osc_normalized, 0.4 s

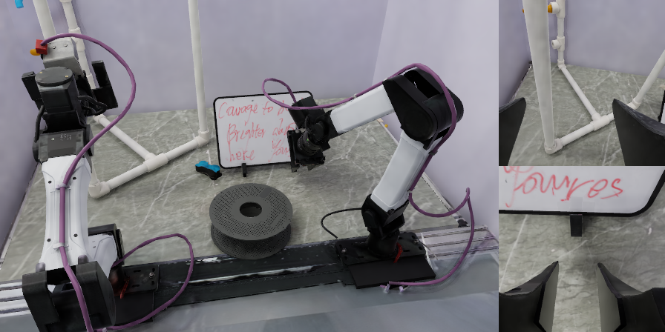R 296 -190 50, 66 2 -75, 3 -100 0, 41. L 235 327 354, 99 10 8, 10 -99 9, 96. Camera -601 100 752, 79 -13 -60, -16 -99 0

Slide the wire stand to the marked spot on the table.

[0.000, 0.000, 0.002, 0.006, -0.001, 0.002, 0.16, 0.000, 0.000, 0.000, 0.000, 0.000, 0.000, -0.99]
